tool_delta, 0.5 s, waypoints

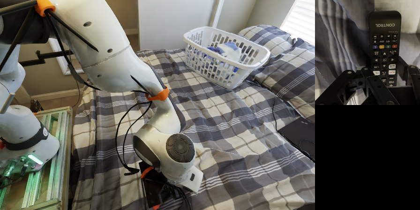R 75 671 211, 2 100 9, -30 -8 95, 43. Camera 779, 3 72 69, 100 -4 0

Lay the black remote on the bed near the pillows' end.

R503501499500500499518
